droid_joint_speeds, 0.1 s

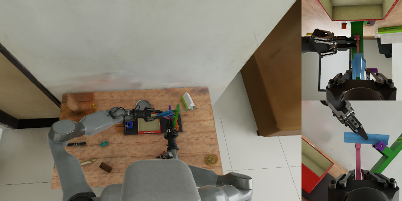R joints -50 44 -45 102 10 -10 68, 480 -159 94, 100 2 0, 2 -75 66, 19. L joints 163 61 -88 -73 100 33 -37, 492 -114 170, 1 -99 -16, 100 1 -1, 30. Camera 48 -18 1272, 44 -2 -90, -4 -100 0

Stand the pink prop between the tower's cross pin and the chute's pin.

[0.00, 0.00, 0.00, 0.00, 0.00, 0.00, 0.00, 0.79, 0.00, 0.00, 0.00, 0.00, 0.00, 0.00, 0.00, 1.00]
